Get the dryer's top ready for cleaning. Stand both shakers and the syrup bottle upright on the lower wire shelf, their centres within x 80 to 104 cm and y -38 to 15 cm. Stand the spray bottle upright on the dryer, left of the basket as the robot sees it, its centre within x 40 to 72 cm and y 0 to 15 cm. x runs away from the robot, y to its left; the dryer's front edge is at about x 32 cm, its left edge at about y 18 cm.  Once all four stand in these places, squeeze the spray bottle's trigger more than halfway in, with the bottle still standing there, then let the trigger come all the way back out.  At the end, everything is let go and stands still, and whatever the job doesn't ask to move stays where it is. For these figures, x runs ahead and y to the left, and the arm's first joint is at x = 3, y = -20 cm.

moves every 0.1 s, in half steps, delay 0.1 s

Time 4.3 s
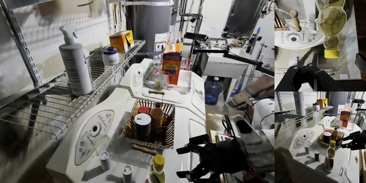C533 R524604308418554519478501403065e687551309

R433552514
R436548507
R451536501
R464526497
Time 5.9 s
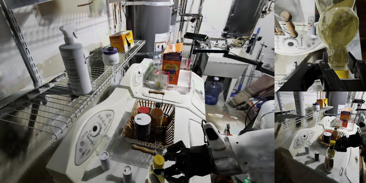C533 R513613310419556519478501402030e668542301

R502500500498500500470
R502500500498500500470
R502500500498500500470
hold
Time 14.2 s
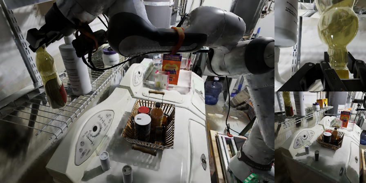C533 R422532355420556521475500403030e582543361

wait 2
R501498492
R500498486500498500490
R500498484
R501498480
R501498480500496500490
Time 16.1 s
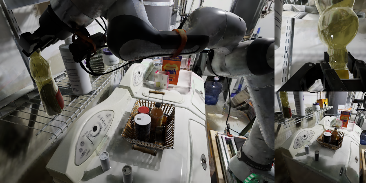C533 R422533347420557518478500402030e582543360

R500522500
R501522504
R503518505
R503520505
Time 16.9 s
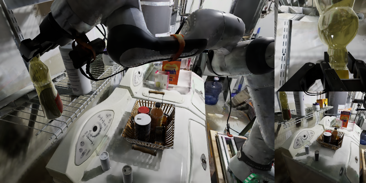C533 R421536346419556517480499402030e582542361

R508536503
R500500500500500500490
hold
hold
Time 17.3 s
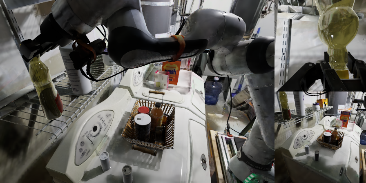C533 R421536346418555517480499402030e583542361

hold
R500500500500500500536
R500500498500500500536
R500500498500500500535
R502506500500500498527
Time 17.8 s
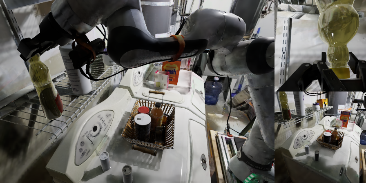C533 R421535346418554517479499402043e583542360

R502514500500500498518
R502516498499498496508
R503516496
R503514496
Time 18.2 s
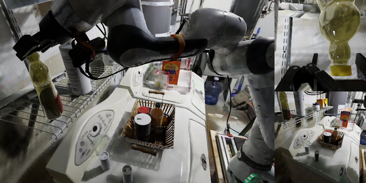C533 R421535347418554517479499402066e583542360

R503510496
R502508498
R502504500
hold
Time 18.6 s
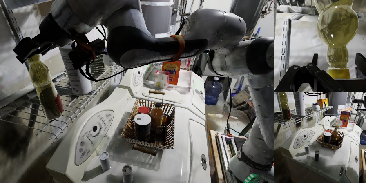C533 R421536346418555516480499402065e583542360

R501500504
R512492502
R523486497
R554470488
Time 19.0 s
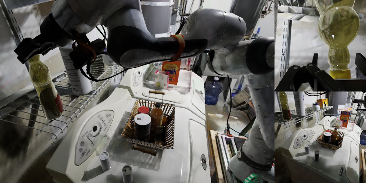C533 R421536347418556516480499402065e584541360

R582456478500502500500
R609460472502506498500
R628472467505510497500
R629500465505514497500
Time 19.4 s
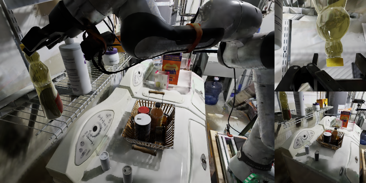C533 R433529343418556514481497402065e595533358

R626526466505520495500
R613546472503522494500
R605556475503524494500
R603566473503526496500
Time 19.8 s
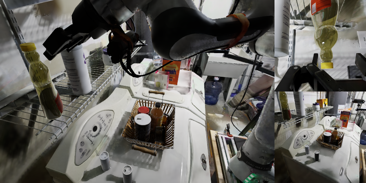C533 R447532337422560518476498403065e610525350

R604572469503528496500
R609592462503532496500
R614606456503536496500
R613622448503536496500
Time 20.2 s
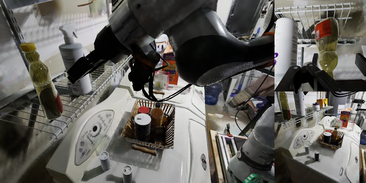C533 R463549331429565527463499407065e625523332

R610630444500536498500
R601636444498534498500
R595640443499534496500
R587644442497532495500
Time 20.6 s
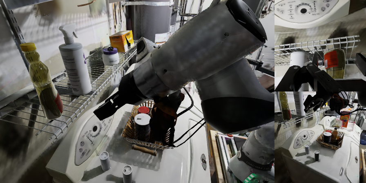C533 R478572324438569538448500415065e635525319

R582648439497532495500
R575650442497530495500
R567650443497530493500
R558652450497530495500
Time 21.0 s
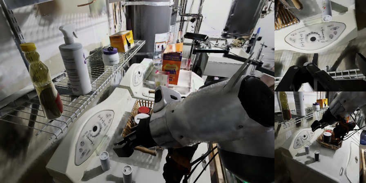C533 R491597318448573544435500424065e639529311

R549652455497528495500
R534642463496524497500
R521632469496520497500
R499604478498512502500
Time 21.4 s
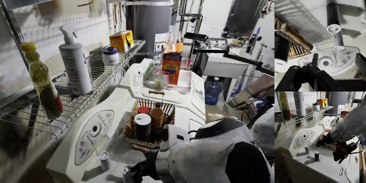C533 R498619316458576549425502434065e637532305

R482584483497506504500
R472552482
R471532476497498506500
R475510464497496506500
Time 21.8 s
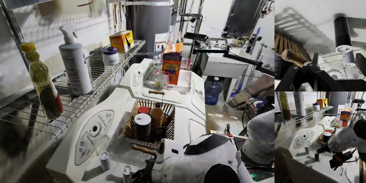C533 R499635321463577552421503439065e631535300

R478498456497494506500
R481492451497494506500
R481492449497494506500
R481492449497494506500
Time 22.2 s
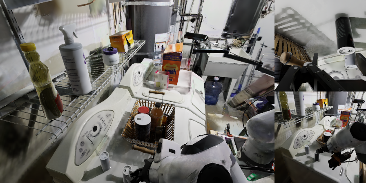C533 R498636321463577552420503439065e630535300

R481490449497492506500
R484490457499494506500
R488490472
R492492487
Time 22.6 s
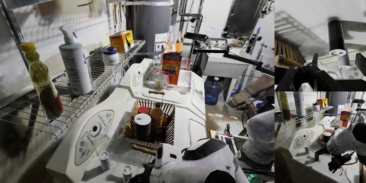C533 R497635315460577550422500437065e630536299

R496496497
R497498504
R499500506
R499500504
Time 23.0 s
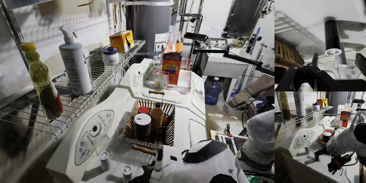C533 R496635315459577550422500437065e630536299

hold
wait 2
R495508505
R490518513
R476538527
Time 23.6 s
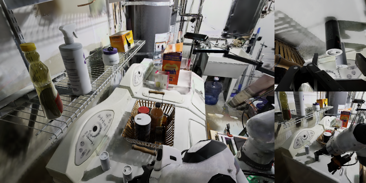C533 R496636315460577550422500437065e628537298

R464556537
R459564542
R457564544
R465548531
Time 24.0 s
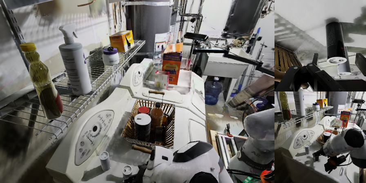C533 R491645321460577550422500437065e621539296

R473534520
R481516505
R488504496
R491498491
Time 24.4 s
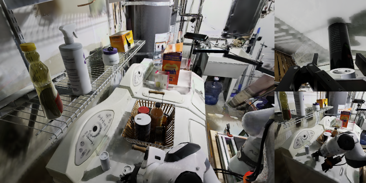C533 R488650325460576551422501437065e616542295

R493496491
R495496493
R497496493
R497498495498500500460
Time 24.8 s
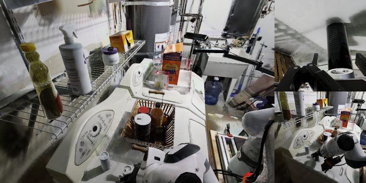C533 R488649324460576551422501437065e616542294

R498498498498498498460
R500498498500498498460
R500500500500498498460
R500500500500500500460
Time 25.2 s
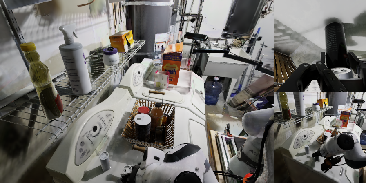C533 R488649324460577550422500437040e616543294

R500500502500500500460
R502500502500500500460
R502500502500500500460
hold
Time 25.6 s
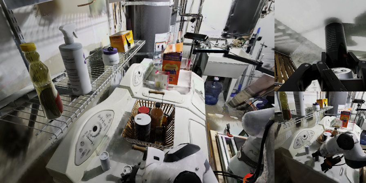C533 R488649324460577550422500437040e616542294

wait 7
R500488500
R500478500
R498446500
R497416495500498500490
R493376495498494498490
R491350495497492495490
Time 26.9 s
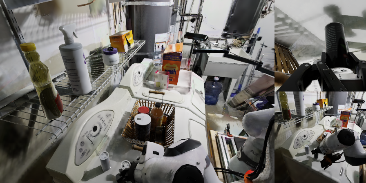C533 R486641325457575551423500436039e619541295

R489338508495486493490
R486336524495482491490
R488346553495478491490
R489356575496474489490
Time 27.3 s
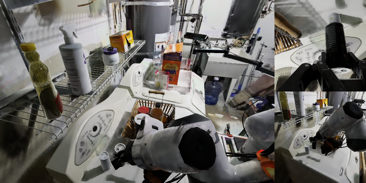C533 R481615328452574548428498430039e626534302

R492372596496472489490
R492384606496470487490
R489398616498468488490
R487406617498468490490
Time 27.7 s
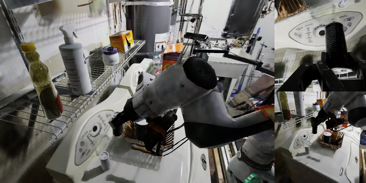C533 R479588346446574540440499420039e631526317

R480416620496466489490
R474420621495466491490
R465428626495464491490
R457434629495462491490
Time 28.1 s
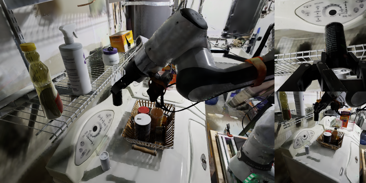C533 R477570368441574532453501412039e631523329

R442448633493462491490
R430458633493462491490
R415478623494464489490
R402492615492466489490
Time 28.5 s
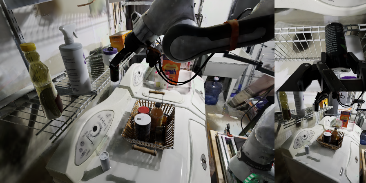C533 R472558388436573524467502406039e626522340

R387514596492468489490
R376528585491470491490
R367550567491476491490
R362566558493480491490
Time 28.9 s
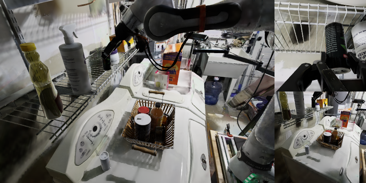C533 R459555404434574515480502402039e613525357

R372578544495486491490
R386584534495490491490
R414576522497494491490
R437564513498496490490
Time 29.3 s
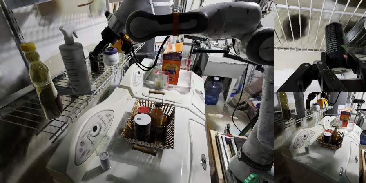C533 R442562411433574508488500401039e598534370

R463548507499498490490
R477538503499500490490
R488534502501500490490
R493536503502500488490
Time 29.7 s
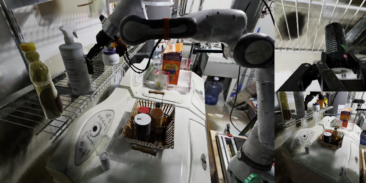C533 R438563412433574507489499401039e593538373

R496540501502500488490
R496542501502500488490
R492538501501500492490
R494526501
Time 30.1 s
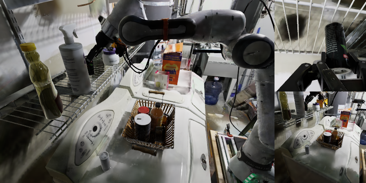C533 R438566412435576507490500401039e592539373

R496512501
hold
R502492500
R504492499
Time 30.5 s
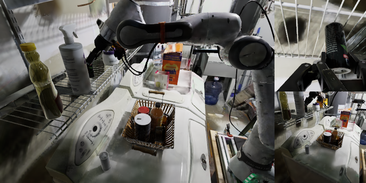C533 R437569412436577507489500401039e590540374

R504496499
R504500499
R504502499
R504502499
R504502499
R504502499
R504502499
R504502499
R504502499
R504502499
R504502499
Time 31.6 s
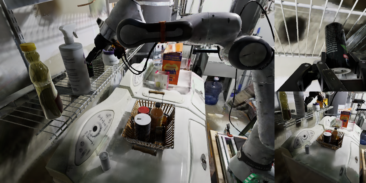C533 R437568412436577507489500401039e591540374

hold
hold
hold
hold
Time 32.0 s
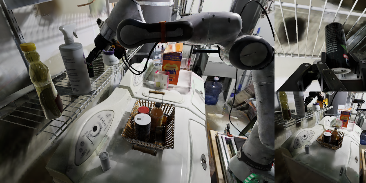C533 R437568412436577507489500401039e591540373

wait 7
R495498493
R494500487
R492500485
R492502485
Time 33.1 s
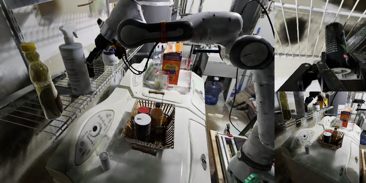C533 R437568412437577507489500401039e591540373

R494506487
R495510491
R495512493
R497516495
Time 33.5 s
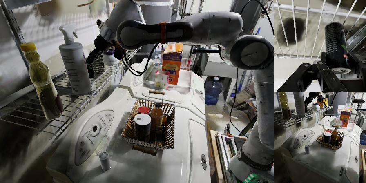C533 R437569411436577507489500401039e591539373

R497516495
R498514498
R498514498
R500516500
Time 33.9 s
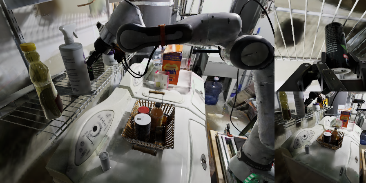C533 R436572410436577507489500401039e591539373

R500518500
R500524500
R500530500
R500500500
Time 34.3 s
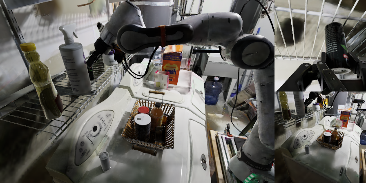C533 R437572410435576508489501401039e592539373

R500500500500500500490
hold
hold
R500500500500500500526
R500500500500500500526
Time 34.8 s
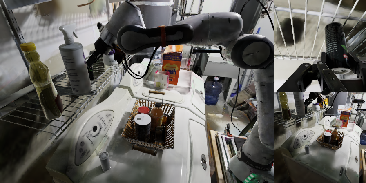C533 R437572410435576508489501401039e592539373

R500500500500500500526
R500500500500500500519
R498500498500500500510
hold
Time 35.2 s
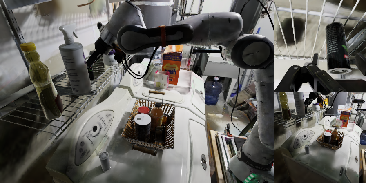C533 R437572410435576508489501401065e592539373

hold
hold
hold
hold
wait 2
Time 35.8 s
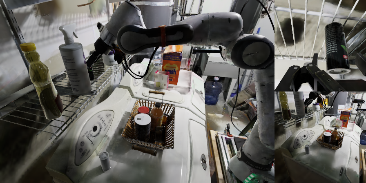C533 R437572410435576508489501401065e592539372

R508490499
R516480498
R544458492
R571440486498502500500
R597438476500504498500
R614444464501506496500
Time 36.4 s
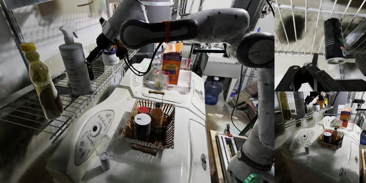C533 R440565409434574508487500401065e596535370

R623472446503510494500
R625496432501514492500
R620528413501524494500
R612548401503530496500
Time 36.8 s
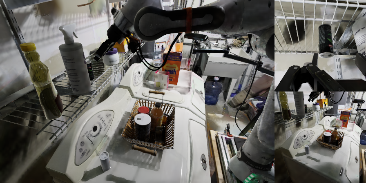C533 R457557401436575513479499402065e611526358

R598572387503536496500
R585588377505540497500
R565596374507540497500
R549598378506538499500
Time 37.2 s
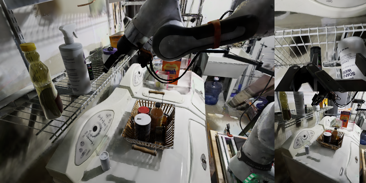C533 R468566385440577522463498407065e622522346

R531598385506538499500
R520594394506538501500
R509592400506538501500
R504590404506536501500
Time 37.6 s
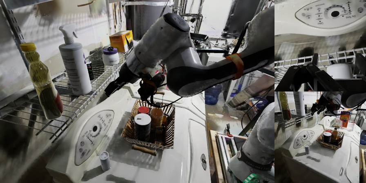C533 R473582366446577534445498417065e626522338

R498586407504536499500
R489582409502534500500
R480574418500530500500
R469564425498526502500
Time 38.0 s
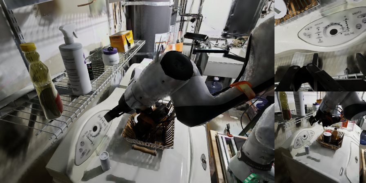C533 R478599349456576548428502431065e620523339

R461562425496526501500
R455566423493526503500
R452580414491528503500
R451594410492530501500
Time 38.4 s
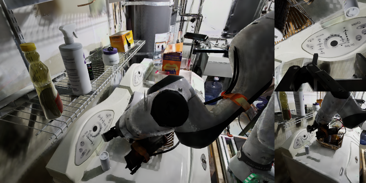C533 R477608340462575554420502440065e610525346

R449604422492528501500
R445608433492528499500
R443598463494522499500
R442586485496516499500
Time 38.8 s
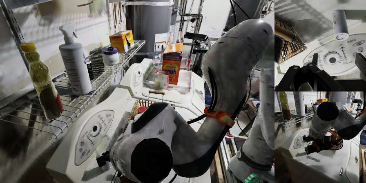C533 R475624329470576558412501452065e593533351

R447560502498510502500
R454536509498506502500
R463512507
R470496500
